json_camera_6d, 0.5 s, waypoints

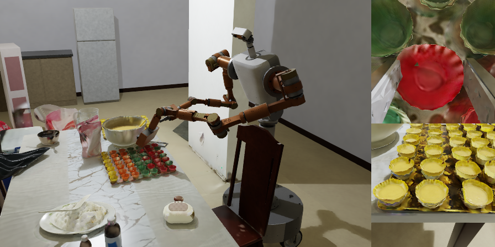R -187 -33 2341, -88 44 -17, -34 -34 88, 84. L -266 152 1963, -44 77 47, 37 -32 87, 38. Camera 857, 0 -94 -34
{"right": {"position": [-0.187, -0.033, 2.341], "rotation": [-0.331, -0.828, -0.454, -0.339, -0.345, 0.876], "gripper": 0.084}, "left": {"position": [-0.266, 0.152, 1.963], "rotation": [-0.818, -0.558, 0.143, 0.370, -0.319, 0.872], "gripper": 0.038}}

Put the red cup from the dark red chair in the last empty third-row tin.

{"right": {"position": [-0.187, -0.033, 2.344], "rotation": [-0.330, -0.828, -0.453, -0.338, -0.344, 0.876], "gripper": 0.083}, "left": {"position": [-0.266, 0.153, 1.964], "rotation": [-0.814, -0.562, 0.149, 0.379, -0.317, 0.869], "gripper": 0.050}}
